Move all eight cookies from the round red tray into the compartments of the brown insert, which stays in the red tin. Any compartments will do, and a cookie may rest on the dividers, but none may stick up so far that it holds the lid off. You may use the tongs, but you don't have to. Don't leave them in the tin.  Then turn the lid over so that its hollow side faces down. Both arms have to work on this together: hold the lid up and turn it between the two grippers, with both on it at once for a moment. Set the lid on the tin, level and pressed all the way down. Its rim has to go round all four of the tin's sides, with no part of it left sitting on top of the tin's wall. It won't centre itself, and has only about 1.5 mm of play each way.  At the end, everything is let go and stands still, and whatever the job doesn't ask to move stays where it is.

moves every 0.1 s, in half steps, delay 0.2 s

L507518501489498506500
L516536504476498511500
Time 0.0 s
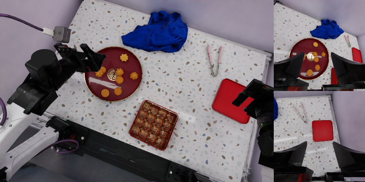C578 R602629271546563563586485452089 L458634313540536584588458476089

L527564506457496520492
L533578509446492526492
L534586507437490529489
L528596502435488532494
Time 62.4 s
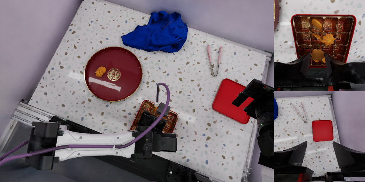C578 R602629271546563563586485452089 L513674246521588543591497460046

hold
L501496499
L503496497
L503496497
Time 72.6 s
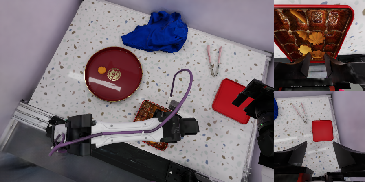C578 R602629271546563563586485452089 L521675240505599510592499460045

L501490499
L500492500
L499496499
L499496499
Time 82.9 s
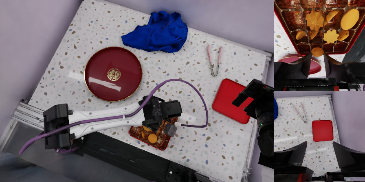C578 R602629271546563563586485452089 L507674259510599492457497410040

hold
hold
hold
hold
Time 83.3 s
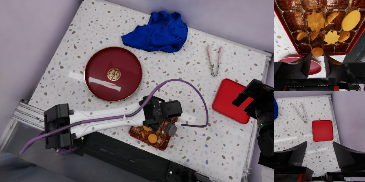C578 R602629271546563563586485452089 L508674259511599493458498409040

hold
hold
hold
hold
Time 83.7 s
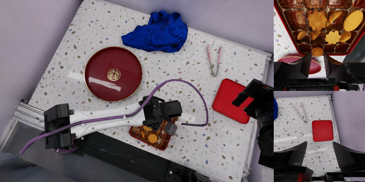C578 R602629271546563563586485452089 L508674260510599495459499409040

R500522506492500506494 L500510500
R499546513482500513494 L501522501
R498588526466500525484 L501520501500500500514
R497618533455500537488 L504510501499500499508
R494634533448500542480 L507480498495500487509
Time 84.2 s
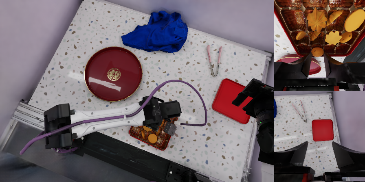C578 R602632272545566560587485452083 L507676259510599495459499409040

R491638524445500545488 L506458500491500478500
R488634519447502546480 L506412497481502458500
R485628519445502547488 L511366497473502437500
R486624512447504546481 L517342499470502426500
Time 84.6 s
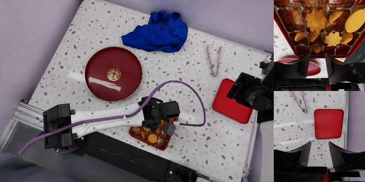C578 R603653279530586540589489457060 L506676259512599493460498409049

R486622506447502546489 L521346495472506428500
R484612491449502543485 L522390488475510444500
R485600484452504540492 L518430484480512460500
R484578477466502528495 L515464484485512475500
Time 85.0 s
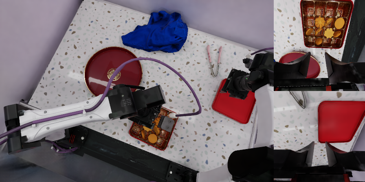C578 R603673285513598517591495458039 L507656261542589484463501407049

R483562474477502519500 L511476488491510483500
R483540471485502513500 L512474492495508485500
R486530476490502510500 L511476497497508486500
R488530478492502509500 L511476500497506486500
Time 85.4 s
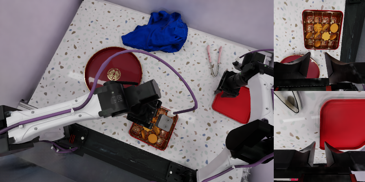C578 R602686286502600503591499458033 L507652259549585478462498408049

R489530479492502509500 L510476498498506487500
R491524481492502509500 L508478500500504489500
R492518482493502507500 L507480498500504492500
R492516482490502507500 L506488500500502494500
